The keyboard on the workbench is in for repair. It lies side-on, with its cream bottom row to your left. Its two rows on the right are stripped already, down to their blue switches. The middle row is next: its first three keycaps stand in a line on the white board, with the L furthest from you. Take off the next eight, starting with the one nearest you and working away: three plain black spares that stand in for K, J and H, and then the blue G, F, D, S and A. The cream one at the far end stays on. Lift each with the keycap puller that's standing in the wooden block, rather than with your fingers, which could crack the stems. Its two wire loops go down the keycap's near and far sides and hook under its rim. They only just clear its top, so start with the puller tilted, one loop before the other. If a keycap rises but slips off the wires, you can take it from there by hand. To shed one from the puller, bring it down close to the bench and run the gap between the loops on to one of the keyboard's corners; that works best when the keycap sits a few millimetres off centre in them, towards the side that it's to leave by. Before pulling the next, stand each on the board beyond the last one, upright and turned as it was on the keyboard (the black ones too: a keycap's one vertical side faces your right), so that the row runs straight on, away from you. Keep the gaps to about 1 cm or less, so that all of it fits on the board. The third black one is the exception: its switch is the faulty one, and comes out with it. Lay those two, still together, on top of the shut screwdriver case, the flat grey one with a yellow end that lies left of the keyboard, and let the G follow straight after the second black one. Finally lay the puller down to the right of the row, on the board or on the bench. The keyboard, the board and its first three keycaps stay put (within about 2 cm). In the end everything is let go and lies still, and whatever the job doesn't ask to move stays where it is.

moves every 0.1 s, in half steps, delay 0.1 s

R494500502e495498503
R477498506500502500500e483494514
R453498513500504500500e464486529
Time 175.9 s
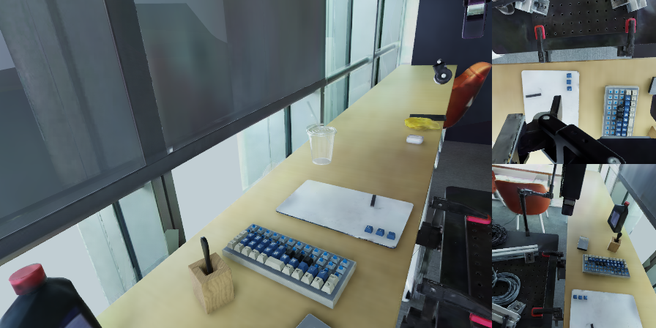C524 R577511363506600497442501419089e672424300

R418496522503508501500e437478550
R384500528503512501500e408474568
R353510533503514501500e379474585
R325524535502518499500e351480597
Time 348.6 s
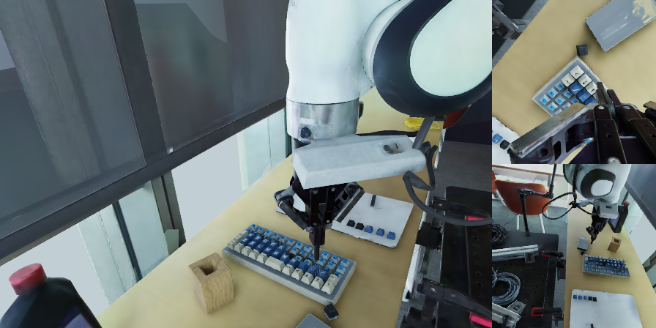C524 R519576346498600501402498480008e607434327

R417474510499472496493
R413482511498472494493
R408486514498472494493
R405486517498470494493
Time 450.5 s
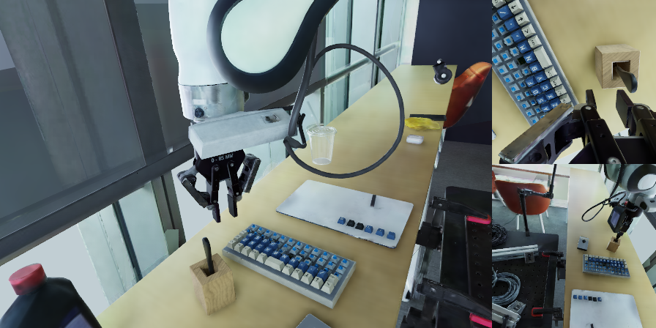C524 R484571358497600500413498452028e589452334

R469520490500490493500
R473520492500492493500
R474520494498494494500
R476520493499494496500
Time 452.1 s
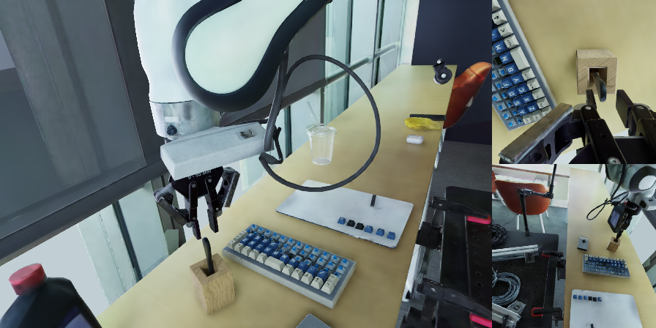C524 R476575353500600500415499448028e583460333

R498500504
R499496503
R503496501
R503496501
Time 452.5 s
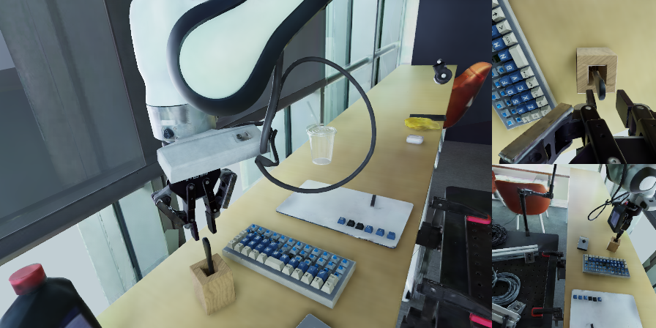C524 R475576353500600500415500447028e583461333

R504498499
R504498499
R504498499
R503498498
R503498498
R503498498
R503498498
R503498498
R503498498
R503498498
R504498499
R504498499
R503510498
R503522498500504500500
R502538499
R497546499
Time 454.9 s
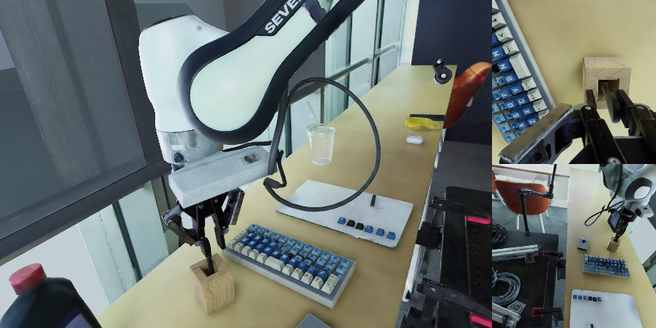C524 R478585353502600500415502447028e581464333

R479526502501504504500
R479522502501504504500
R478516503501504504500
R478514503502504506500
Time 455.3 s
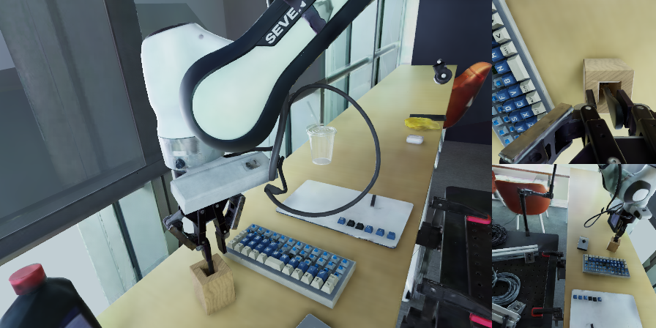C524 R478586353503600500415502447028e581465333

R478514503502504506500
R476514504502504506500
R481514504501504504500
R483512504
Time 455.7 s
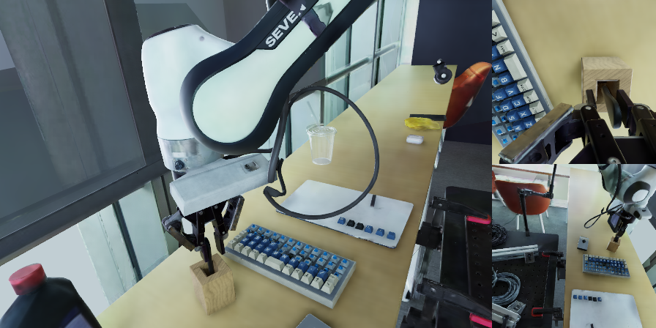C524 R477587353501600500415501448028e580466333

R487506502
R491502501
hold
hold
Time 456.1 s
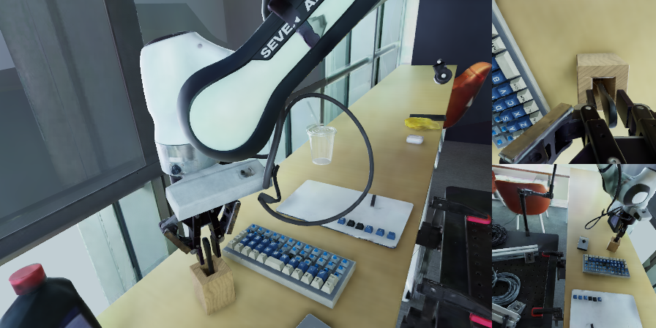C524 R475588353500600500414500448028e579468333

R504498499
R504498499
R506498498
R506498498
R506498498
R506498498
R506498498
R506498498
R506498498
R506498498
R506498498
R504498499
R504498499
R504498499
R504498499
R503496501
R503496501
R502496499
hold
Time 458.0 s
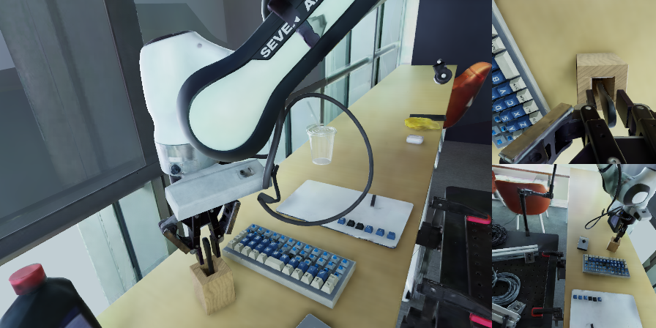C524 R475588353500600500414500449028e579468333

hold
hold
hold
hold
R500500500500500500472
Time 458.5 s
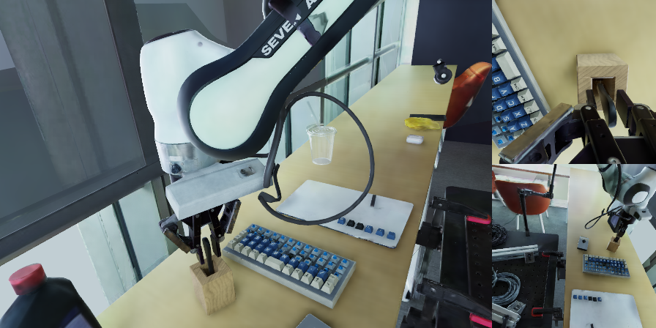C524 R476588353500600500414500449028e579467333

R500500500500500500472
R500500500500500500474
R500500500500500500484
R500500500500500500492
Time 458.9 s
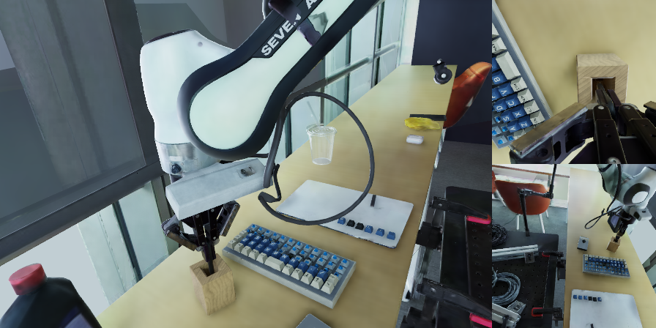C524 R476588353500600500414500449008e580467333

R500500500500500500492
R500500500500500500492
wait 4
R502490499
R504478495
R504462495
R504452495
R504444495
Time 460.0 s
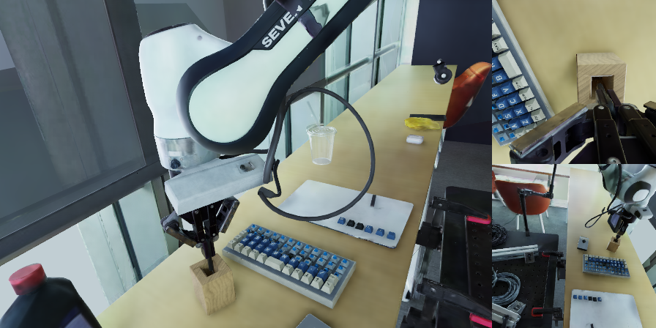C524 R476585353500600500414500449008e580466333

R504440495
R505430494
R505422494
R505414494
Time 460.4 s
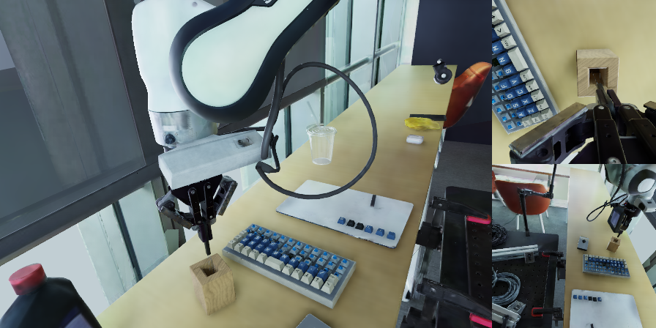C524 R476575353500600500414500449008e583460332

R504410495
R521432505499514506492
R535454515500526510492
R551488525499540513492
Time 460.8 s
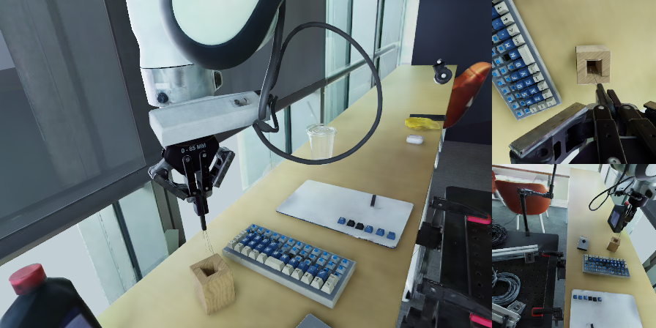C524 R476564353499600500413499451008e587455331

R557508534501546516492
R560520534501550519492
R560522531501552519492
R559518530502552521492
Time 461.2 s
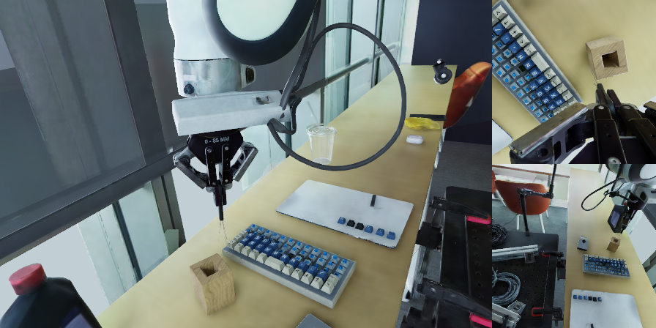C524 R484564358494600501404494472008e592447331

R558514528502552521492
R554512526502552521492
R553512524502550521492
R551512521502550521492
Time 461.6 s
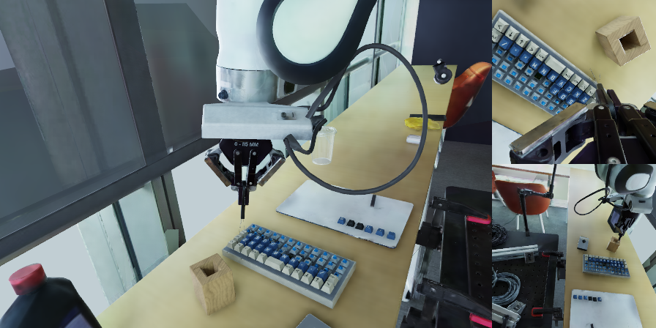C524 R493568363487599504401487499008e598442330

R548512521502550521492
R545512520505550521492
R542512519505550521492
R541512518505550521492
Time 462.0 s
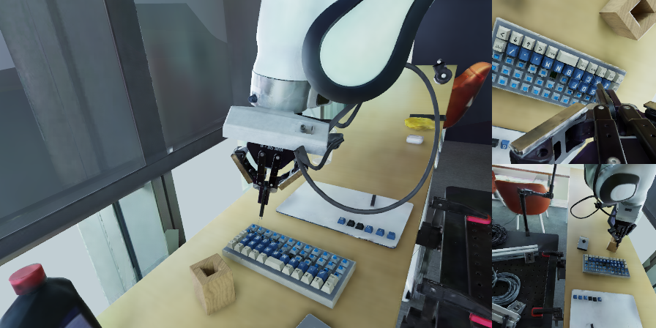C524 R502571368481598510405479525008e601439329

R538512517502550521492
R533516516502544521492
R523518513502538518492
R514518510503530515492
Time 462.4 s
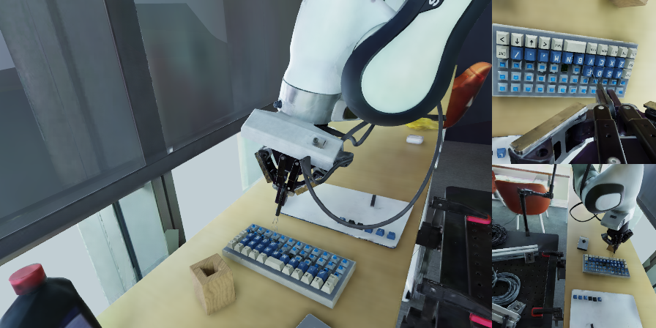C524 R510575372477596516416472547008e602437326

R503512505503522512492
R491514501502512511492
R483516500503506508492
R478518500503502508492
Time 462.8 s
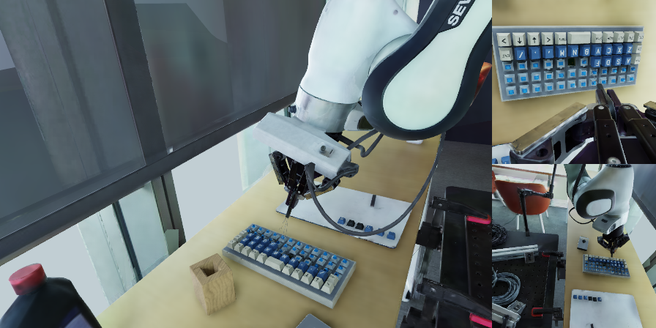C524 R515577373476595519424469557008e602437325

R475522503503502508492
R474524501505500507492
R474524501503500505492
R473520499503498505493
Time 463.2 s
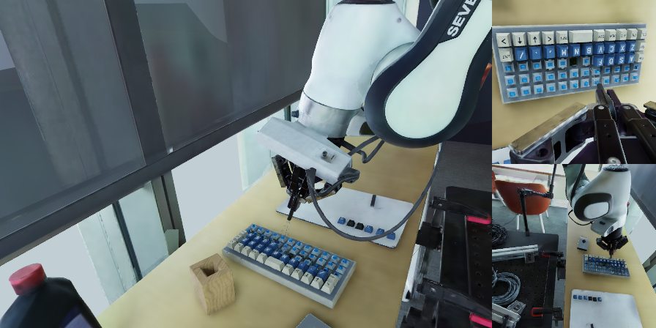C524 R515580373475595520425469558008e601438325

R471512500502498506492
R468508500502498506493
R468506500502498506493
R467504498502498506493
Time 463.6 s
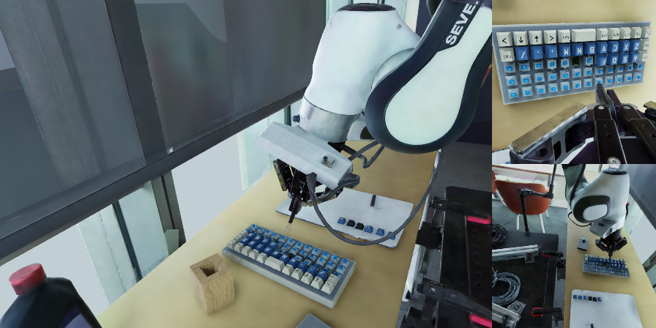C524 R516581373476595520425469559008e600439325

R467504498502498506493
R471506500503498505493
R478506503
R486506505
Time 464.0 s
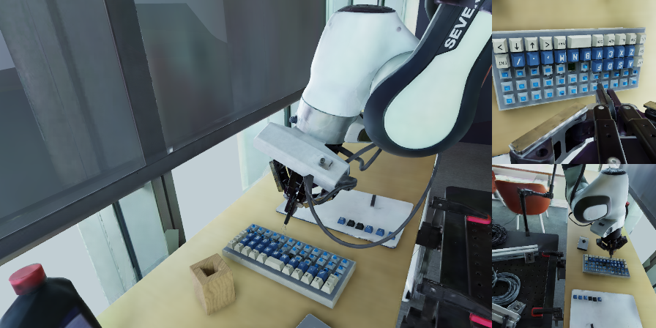C524 R513581372473594520425466557008e599440325

R492504503
hold
hold
R502496499
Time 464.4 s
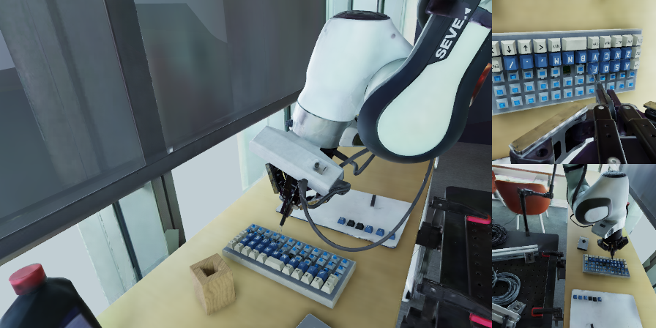C524 R511582373473594521426466557008e597441325

R503496498
R503496498
R503496498
R503496498
R503496498
R504496499
R504496499
R506496501
R506496501
R504496499
R504498499
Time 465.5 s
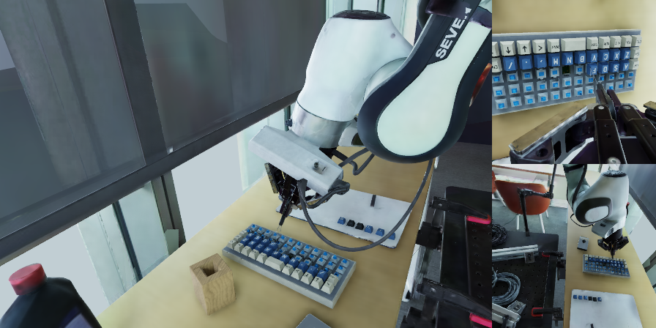C524 R511582373473594521426465557008e597441325

R506498498
R506500498
R506500498
hold
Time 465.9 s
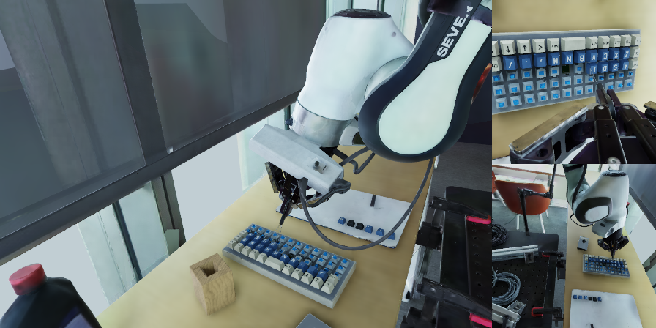C524 R512581373473594521426465557008e598441325

hold
R500506500
R500512500
R499518498
R497516499
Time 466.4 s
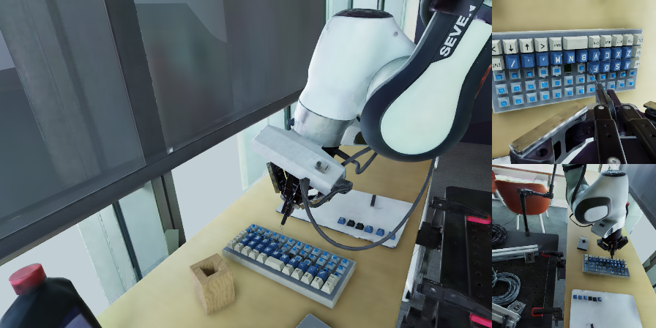C524 R512582373473594521425466557008e598441325

R496514501
R493512500
R493512500
R491512501
R491512501
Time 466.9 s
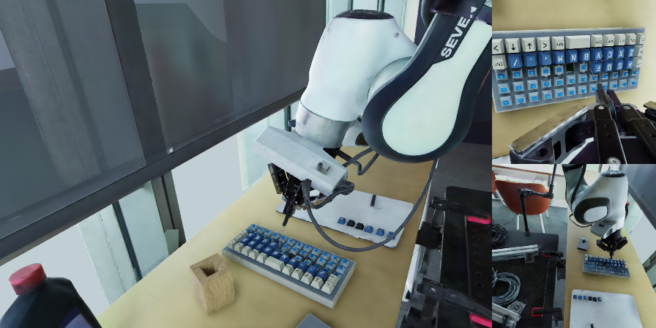C524 R513582373474594521425466557008e598441324

R491510501
R491506504
R491504504
R492500506
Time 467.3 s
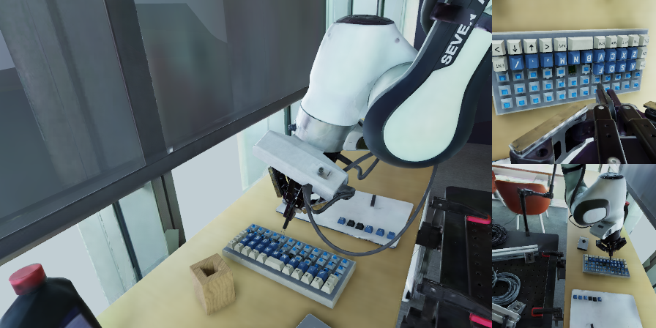C524 R513583372473594521425466557008e597442325

R493500505
R498500504
hold
hold
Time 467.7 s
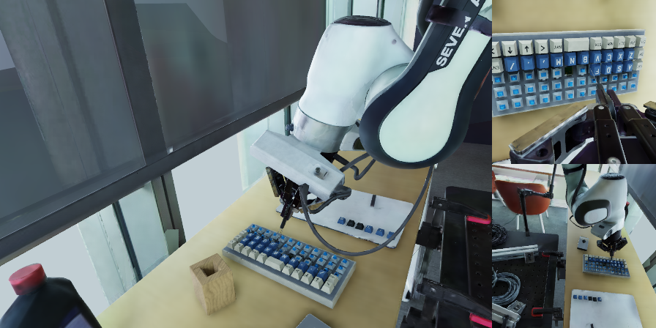C524 R512583373473594521425465557008e596442325

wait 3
R498500501
R497502502
R495502503
R495502506
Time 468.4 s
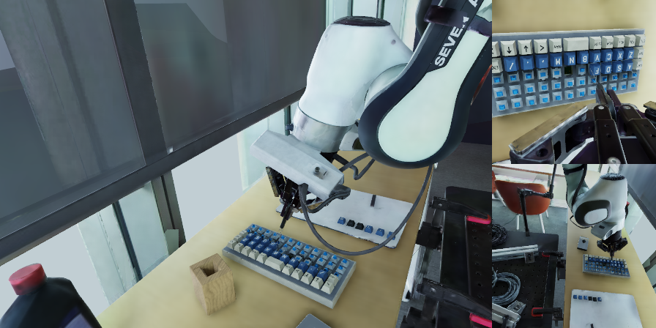C524 R512584373473594521426466557008e596442325

R496502505
R496502505
R497504502
R498506501
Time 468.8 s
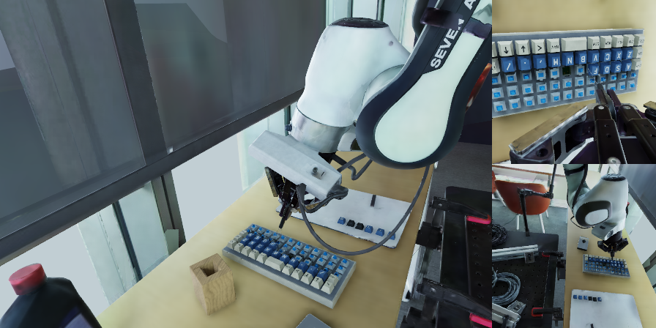C524 R511584374473594521426465558008e596443325

R498510501
R498512501499500498493
R495510506495500493493
R491506508492500488493
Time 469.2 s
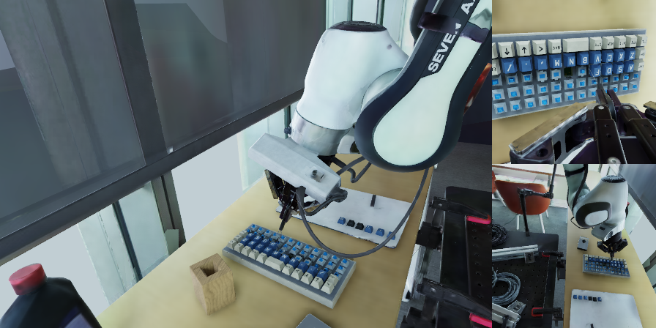C524 R511585373473594521426466558008e595443326

R489502512485498481493
R486498515481498476493
R484498516479496473493
R483500514482496474493
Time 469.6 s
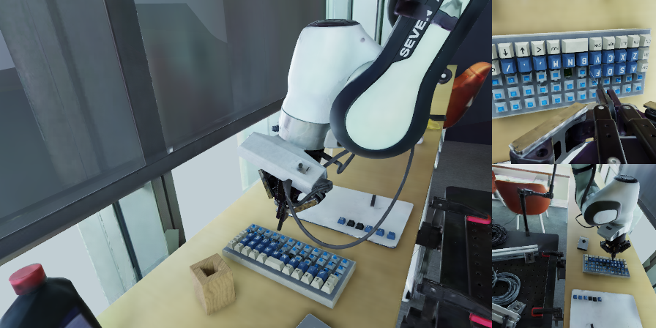C524 R510585375480597515425475561008e595444329

R483502511484496477493
R484504509484496477493
R486506507483496478493
R487504506486494483493
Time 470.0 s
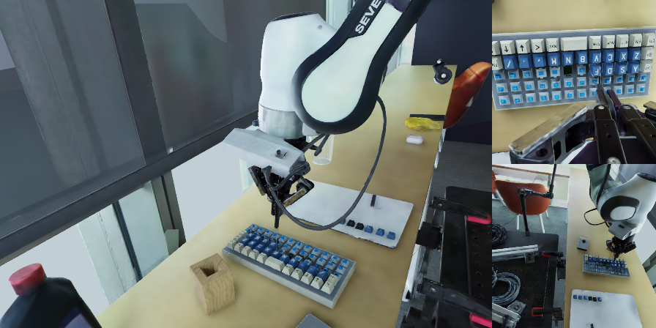C524 R507585377491599507423489563008e594446333

R490504507490494485493
R493504505490496485493
R497504502492496488493
R498502501494496492493
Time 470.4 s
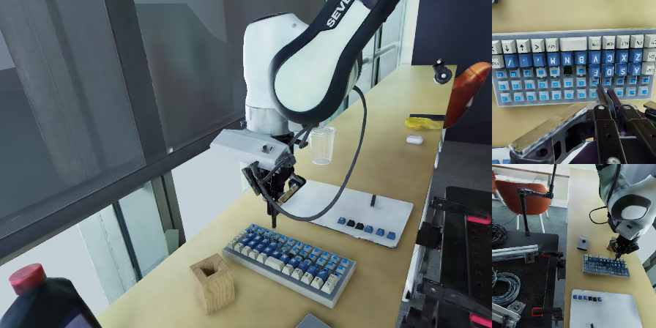C524 R506585378497600502422496563008e592449335

R500500500497496495493
R503500498497496495493
R505500497497496495493
R505500497497496495493
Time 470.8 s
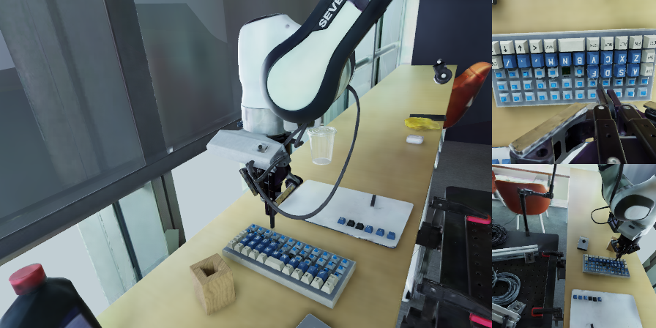C524 R505585378498600501422498563008e591450335

R504500499
hold
hold
hold
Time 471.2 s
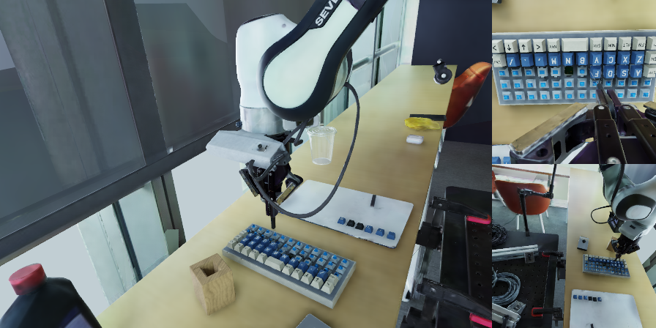C524 R505585378500600500421500562008e591451335

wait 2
R500494500
R500490500500498500493
R500490500
R500490500
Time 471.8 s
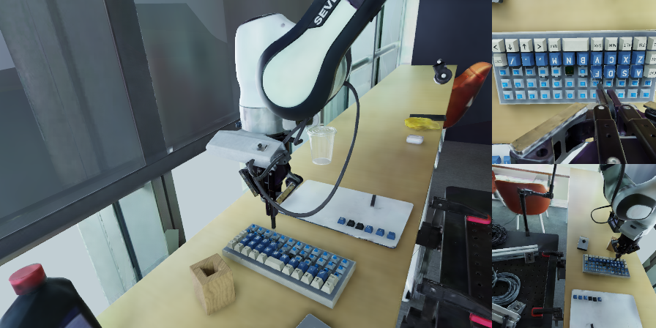C524 R505585378500600500421500561008e591451335

R500492500
R500492500
R502492499
R502494499
R503494501
R503494501
R504496499
R504496499
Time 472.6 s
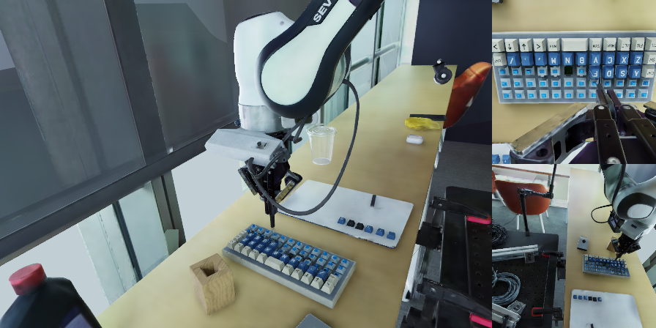C524 R505584378500600499421500561008e591451335

R504498499
R504500499
R504500499
R504500499
R504500499
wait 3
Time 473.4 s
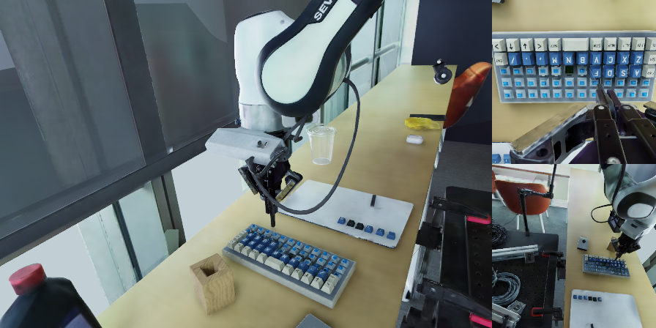C524 R505584378500600499421501561008e591450335

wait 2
R498496501
R498492501
R498488501
R499484498
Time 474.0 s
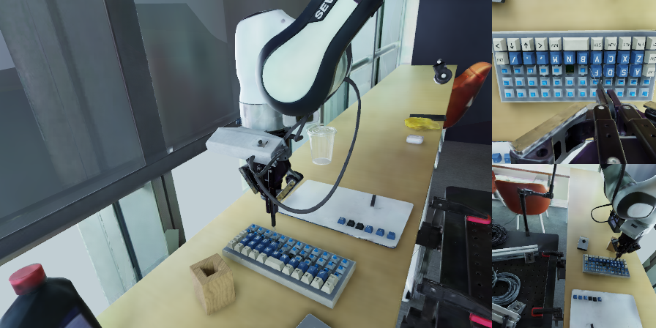C524 R505584378500600499421500561008e592450335

R499478498
R501474497
R501466497
R501460497
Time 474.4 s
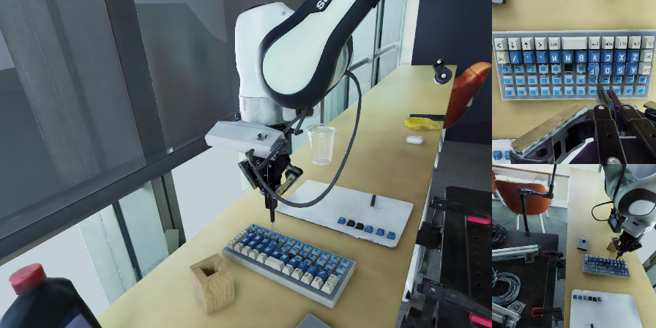C524 R505581378499600499421500561008e593448335

R502470496
R503484498
R503496498
R503504498
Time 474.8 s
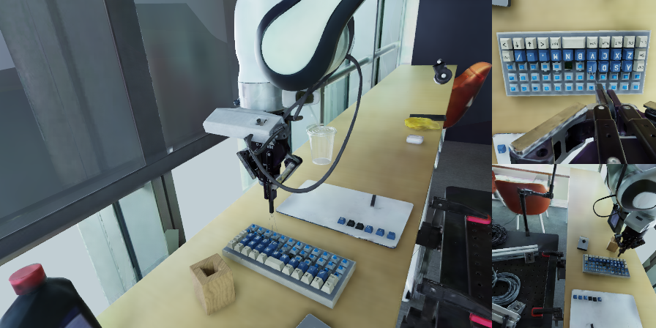C524 R505576378499600499421500561008e595446334

R502506499
R501506497
R499504498
R497504499
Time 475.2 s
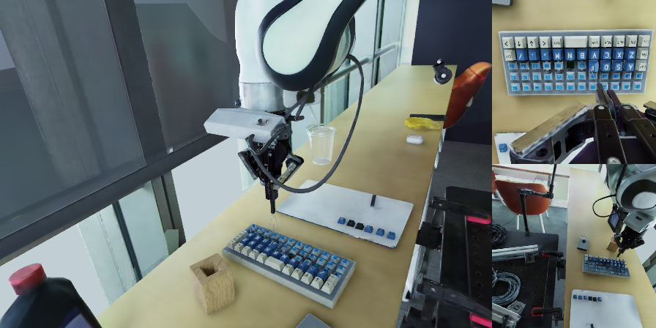C524 R506576378499600499421500561008e595446334

R497504499
R497504502
R497504502
R497504502
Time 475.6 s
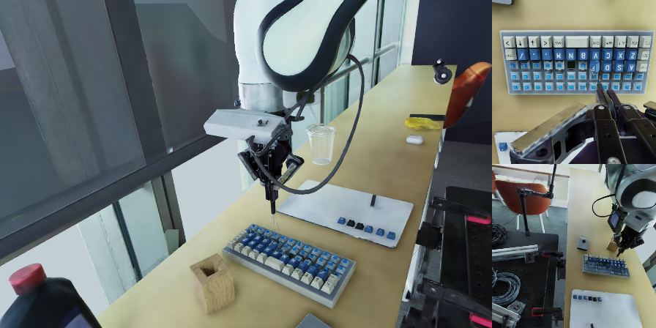C524 R506576378500600499420500560008e595446334

R497504502
R497502502
R497502502
R496500501
R494500502
R494500502
R494500502
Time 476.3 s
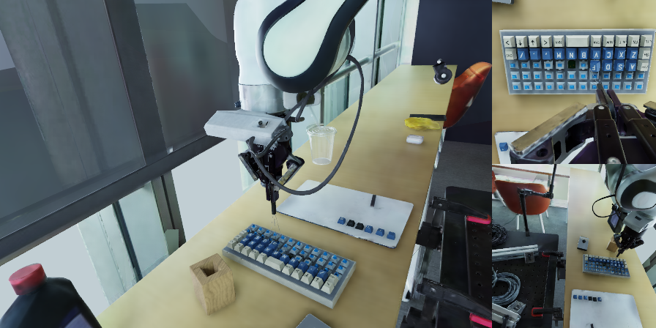C524 R506576378500600500420500561008e595446334

R497500502
hold
hold
hold
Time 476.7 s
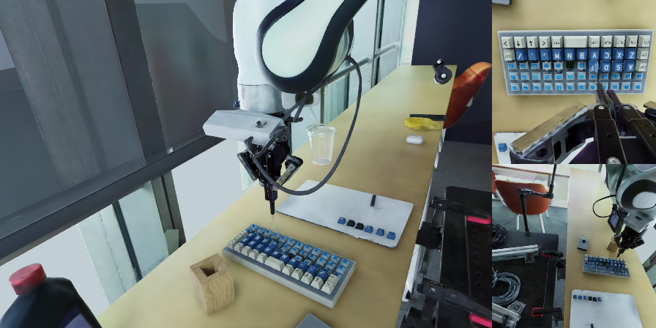C524 R505576378500600500421500561008e594446334

hold
R494492495500490500493
R488484489500478500493
R479480480500464500493
R474480472498454501493
R472482466497448499493
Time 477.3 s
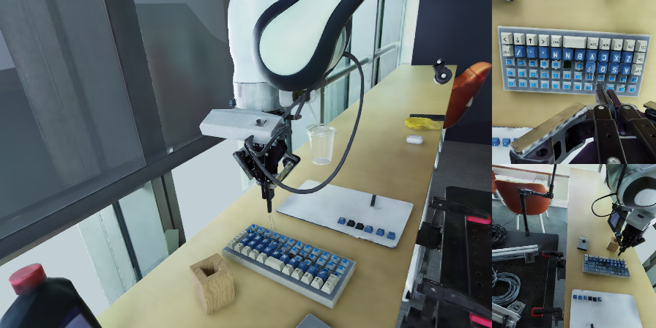C524 R503575377500600501415500553008e594446334

R472482466497444499493
R471484469497444499493
R471486471496444501493
R469486473496442501493
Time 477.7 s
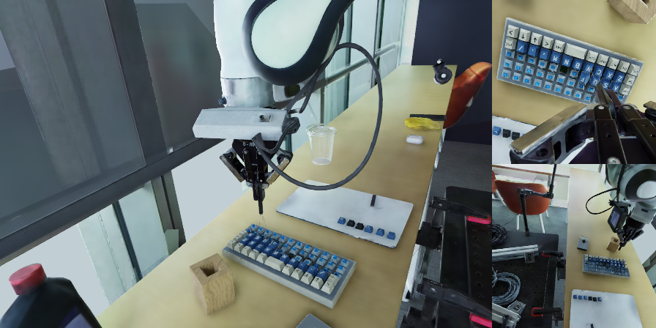C524 R499572372501600501405500530008e594447333

R470488474496442501493
R469488475496442501493
R469488475496444501493
R469488475496444501493
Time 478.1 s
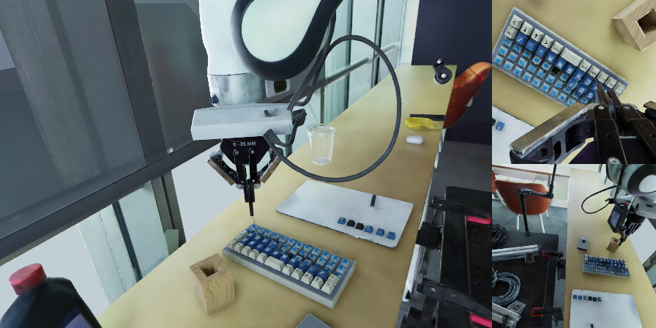C524 R495570368501600501400500503008e593447333

R469488475496442501493
R469488475496442501493
R466488475496442501493
R459490468496444501493
